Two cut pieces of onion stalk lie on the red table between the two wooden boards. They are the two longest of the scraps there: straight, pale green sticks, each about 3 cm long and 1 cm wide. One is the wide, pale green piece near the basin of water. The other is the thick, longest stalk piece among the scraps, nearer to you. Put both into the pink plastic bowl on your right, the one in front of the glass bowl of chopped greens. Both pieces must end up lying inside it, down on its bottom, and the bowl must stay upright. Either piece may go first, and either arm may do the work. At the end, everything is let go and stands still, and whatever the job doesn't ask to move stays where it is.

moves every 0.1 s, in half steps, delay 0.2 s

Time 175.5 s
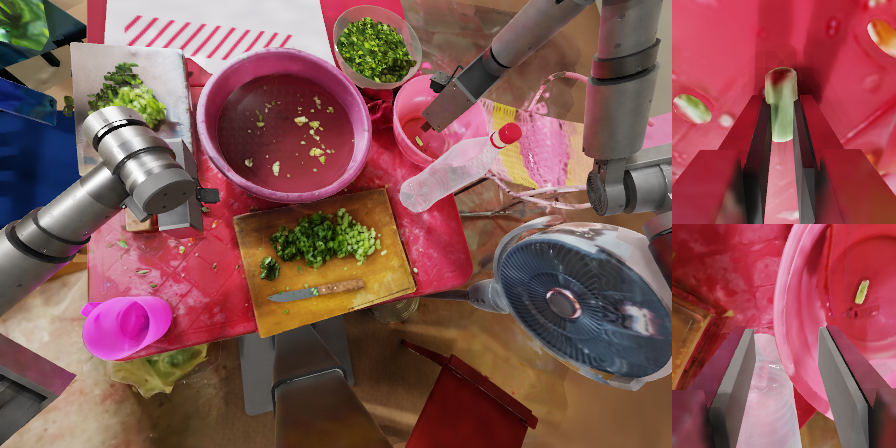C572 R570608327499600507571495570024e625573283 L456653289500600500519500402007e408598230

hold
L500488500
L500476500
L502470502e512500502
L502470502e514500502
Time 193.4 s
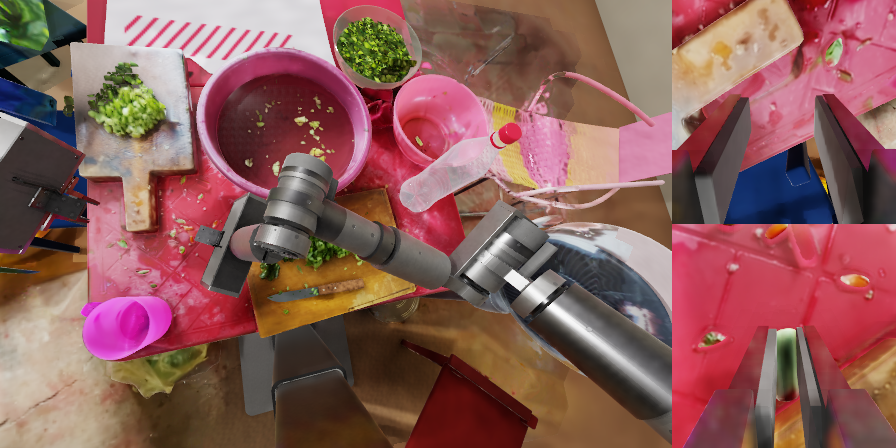C572 R470642269461591512529500596007e576596253 L422626279508600504466507406024e368582222

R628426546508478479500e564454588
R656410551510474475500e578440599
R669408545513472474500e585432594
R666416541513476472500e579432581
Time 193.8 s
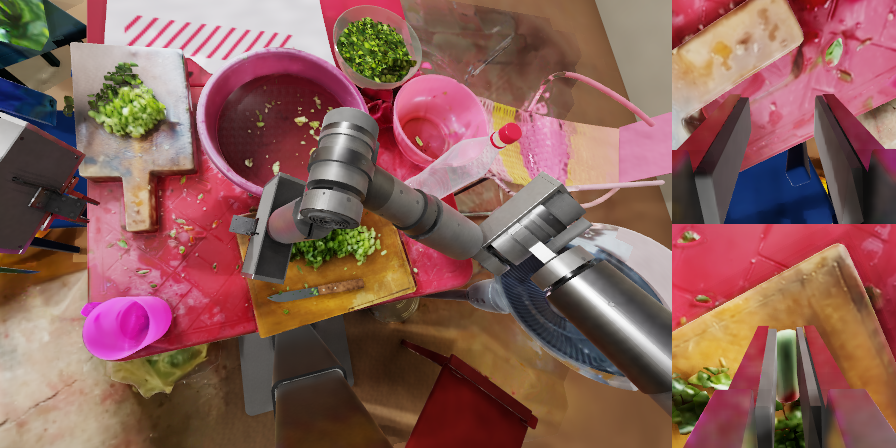C572 R491630273471595509516496599007e585590265 L422626279508600504466507406024e368582222

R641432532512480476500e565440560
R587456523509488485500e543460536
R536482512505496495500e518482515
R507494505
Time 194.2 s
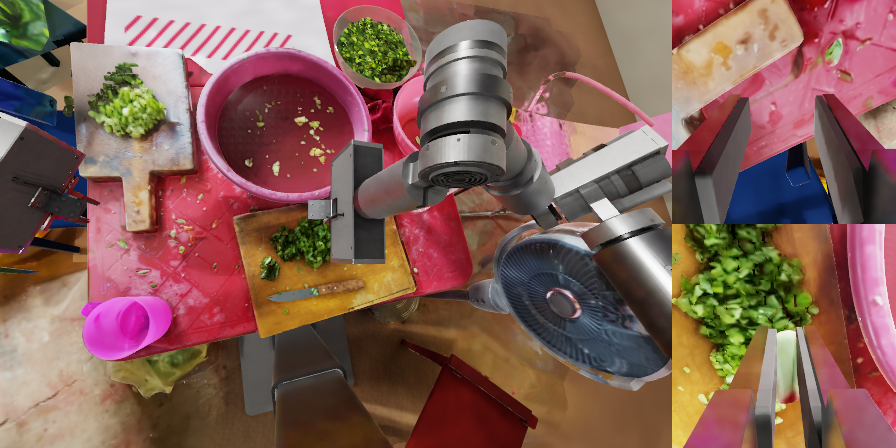C572 R519616278486598512498488599007e598579279 L422626279508600504466507406024e368582222

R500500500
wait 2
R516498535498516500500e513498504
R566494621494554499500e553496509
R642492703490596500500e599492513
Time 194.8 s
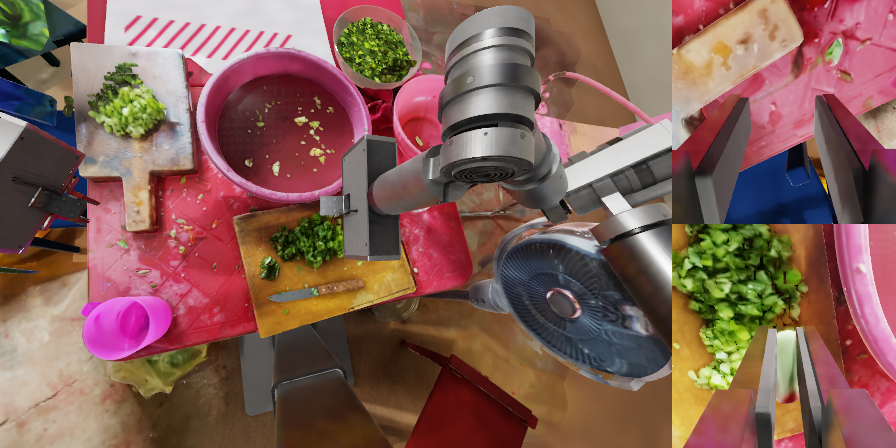C572 R524613281489598513498486599007e603576281 L422626279508600504466507406024e368582222

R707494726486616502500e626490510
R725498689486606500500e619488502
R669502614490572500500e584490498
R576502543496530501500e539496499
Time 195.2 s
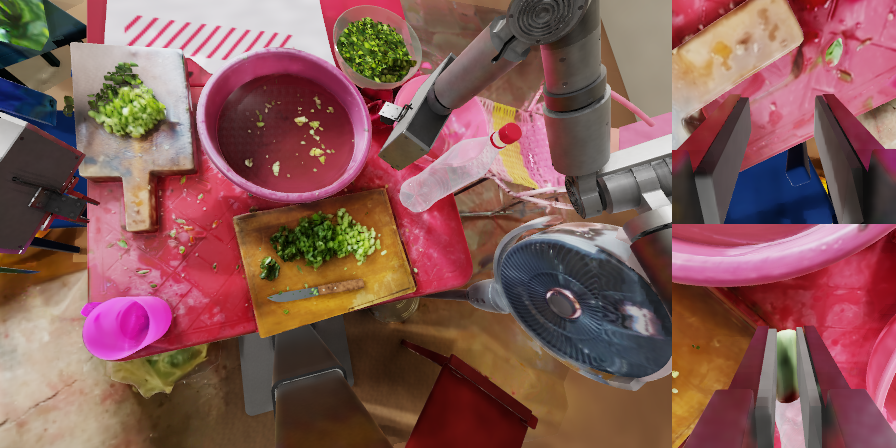C572 R555612319497599511559493580007e618575283 L422626279508600504466507406024e368582222

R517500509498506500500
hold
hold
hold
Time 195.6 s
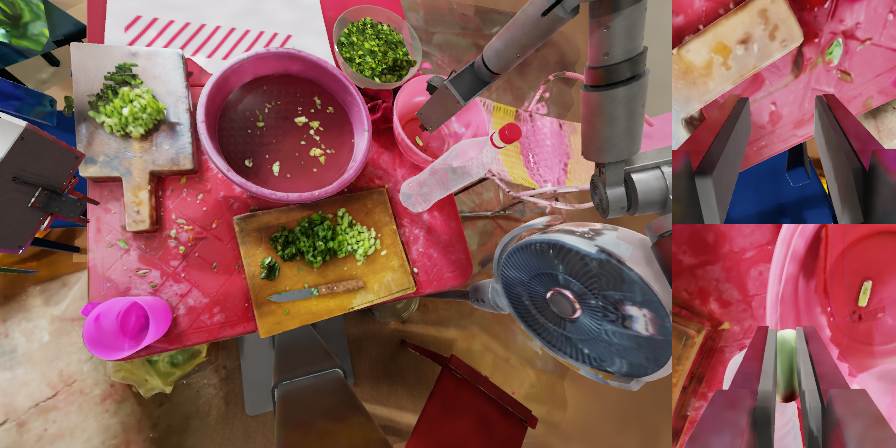C572 R570612329499600508576496565007e628574283 L422626279508600504466507406024e368582222

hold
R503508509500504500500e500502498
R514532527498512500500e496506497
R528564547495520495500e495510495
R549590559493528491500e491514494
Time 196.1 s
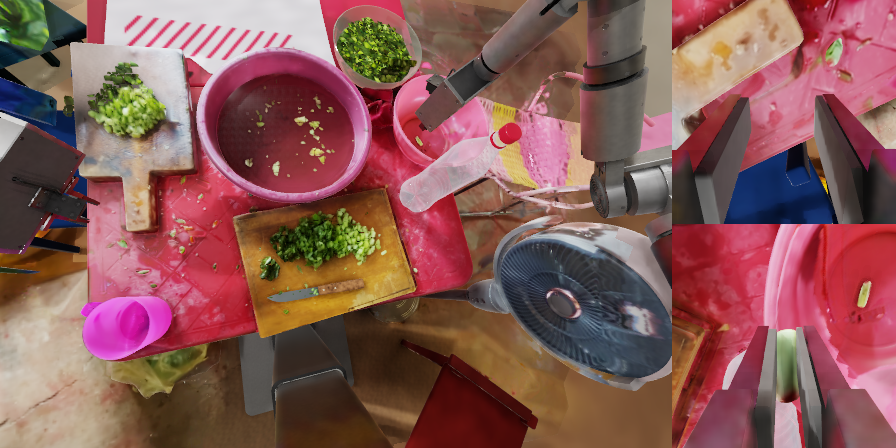C572 R571613331499600508577496563007e627574283 L422626279508600504466507406024e368582222

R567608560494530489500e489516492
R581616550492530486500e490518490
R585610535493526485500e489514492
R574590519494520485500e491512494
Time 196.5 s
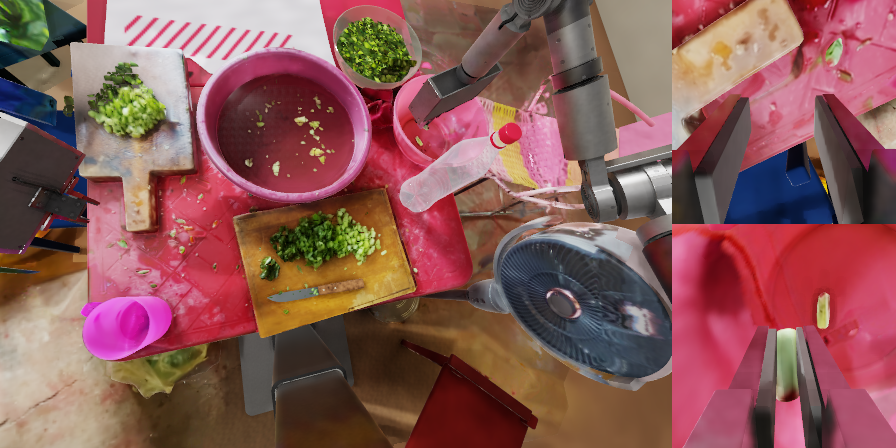C572 R582632343506600504588493547007e626577281 L422626279508600504466507406024e368582222

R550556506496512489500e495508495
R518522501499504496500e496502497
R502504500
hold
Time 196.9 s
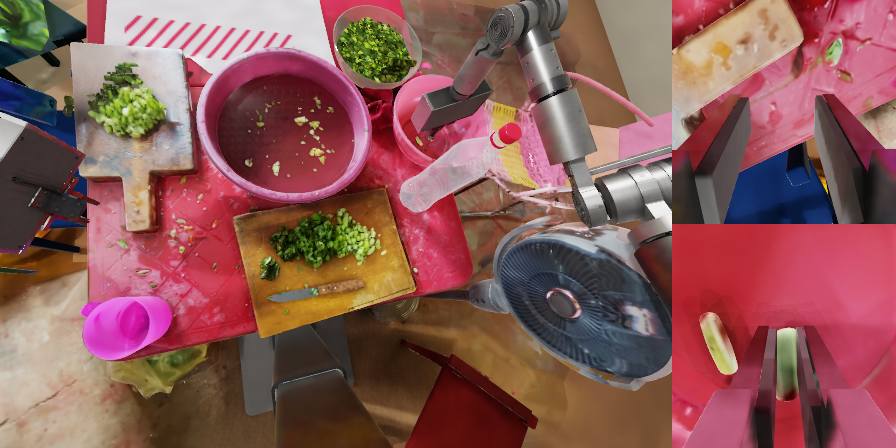C572 R595648347515599499592486536007e624579280 L422626279508600504466507406024e368582222

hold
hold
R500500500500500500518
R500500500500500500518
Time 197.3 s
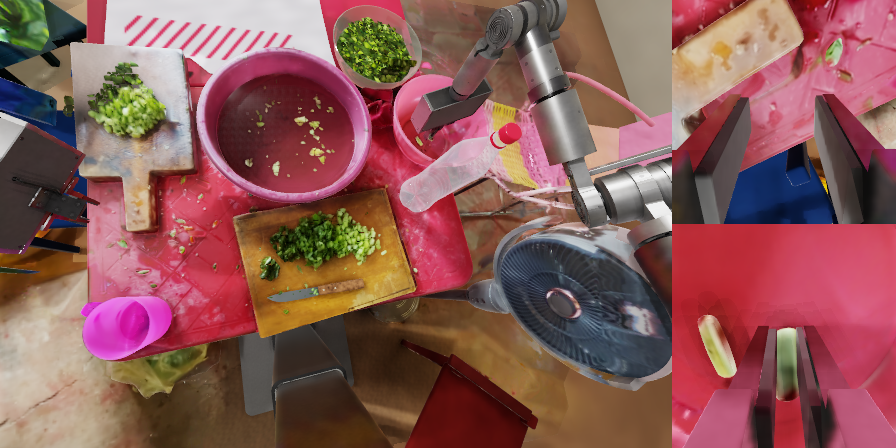C572 R595648347515599499592486536007e624579280 L422626279508600504466507406024e368582222

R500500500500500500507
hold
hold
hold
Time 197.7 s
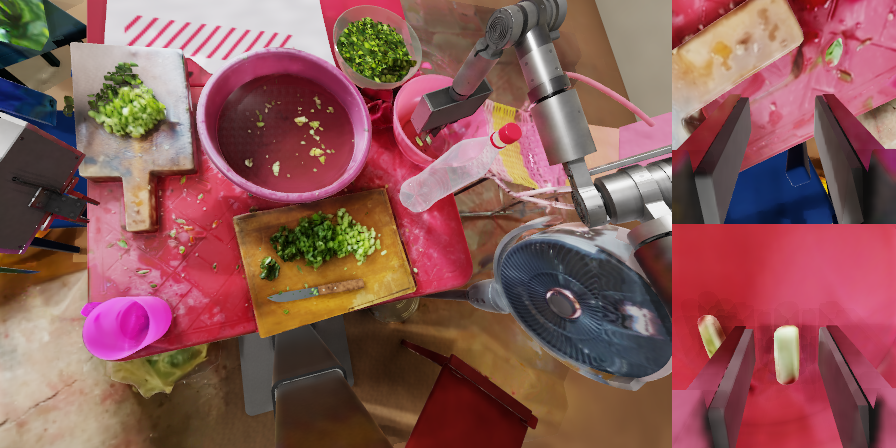C572 R595648347515599499592486536025e624579280 L422626279508600504466507406024e368582222

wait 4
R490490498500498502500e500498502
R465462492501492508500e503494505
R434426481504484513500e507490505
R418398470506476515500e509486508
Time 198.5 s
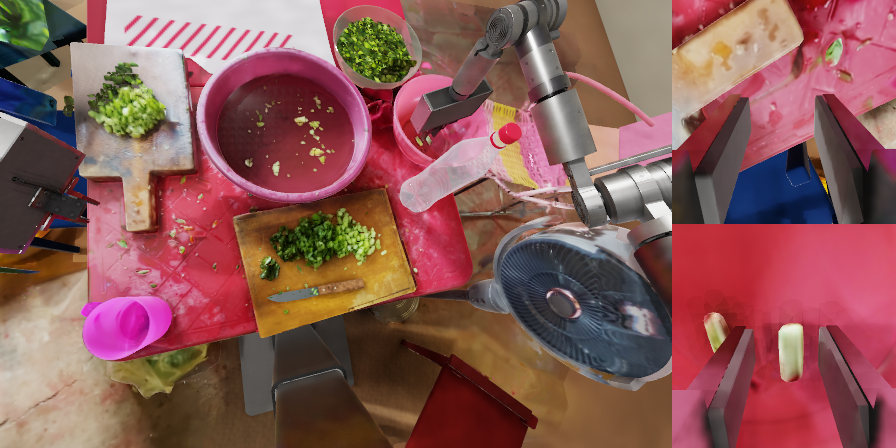C572 R593647347514599499592487537025e625579280 L422626279508600504466507406024e368582222

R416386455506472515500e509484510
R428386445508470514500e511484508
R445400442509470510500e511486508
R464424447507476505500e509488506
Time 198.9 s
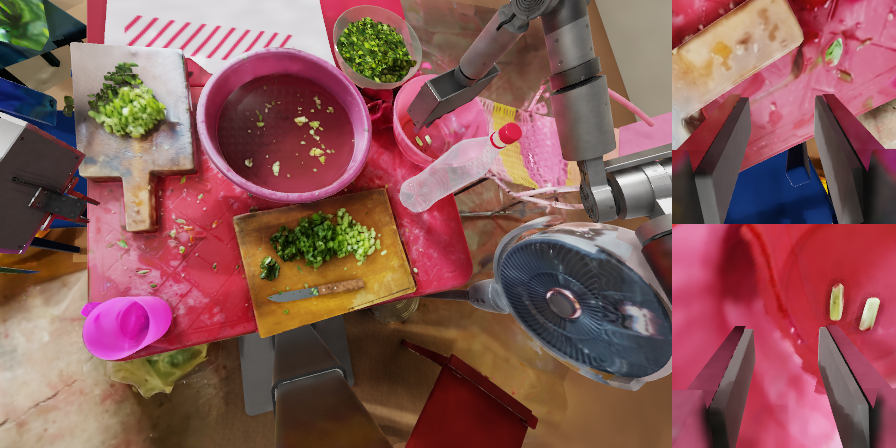C572 R577626338503600503584495553025e626576282 L422626279508600504466507406024e368582222

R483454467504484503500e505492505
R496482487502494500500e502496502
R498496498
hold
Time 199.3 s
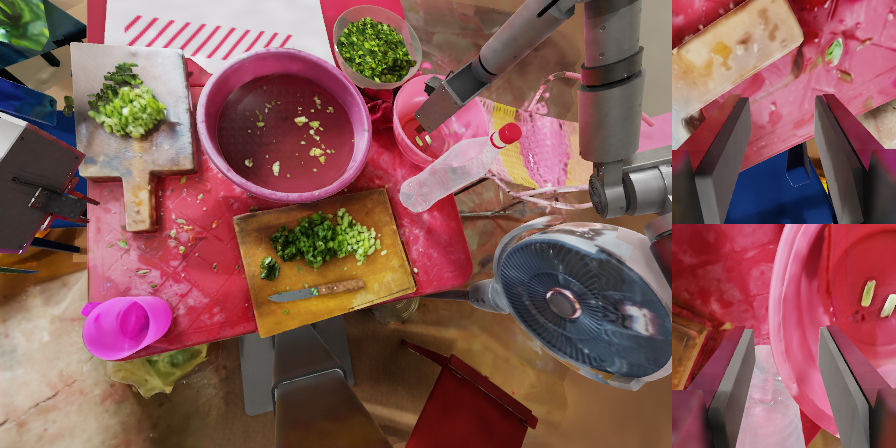C572 R570613329499600507576496565025e627574283 L422626279508600504466507406024e368582222

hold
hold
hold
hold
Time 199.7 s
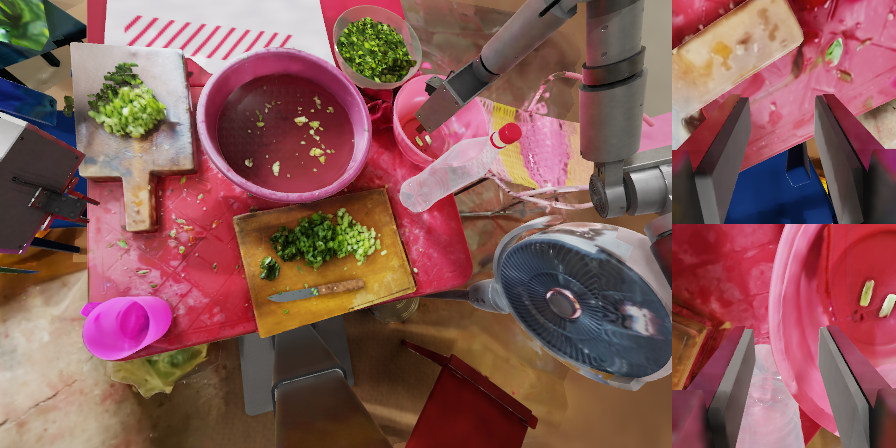C572 R570612329499600507576496565025e627574283 L422626279508600504466507406024e368582222

hold
hold
hold
hold
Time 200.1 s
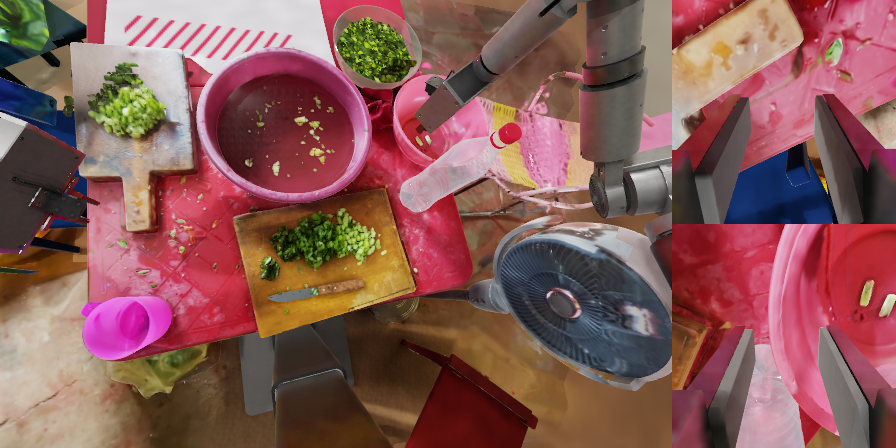C572 R570612329499600507576496565025e627574283 L422626279508600504466507406024e368582222

hold
hold
hold
hold
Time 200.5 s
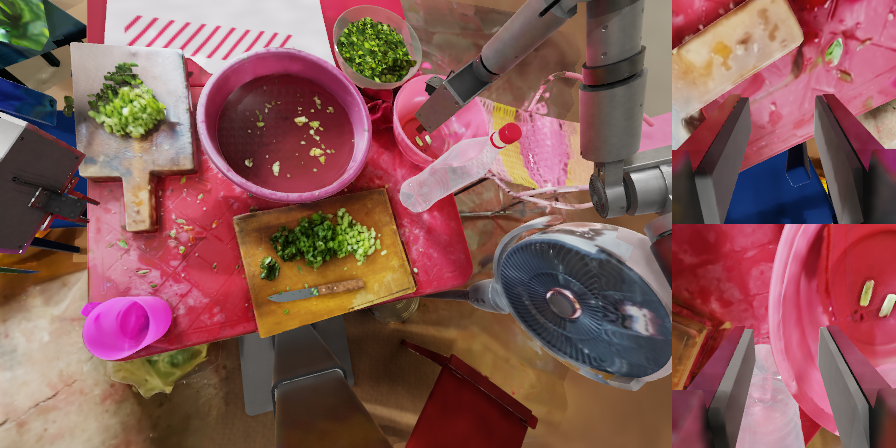C572 R570612329499600507576496565025e627574283 L422626279508600504466507406024e368582222

done
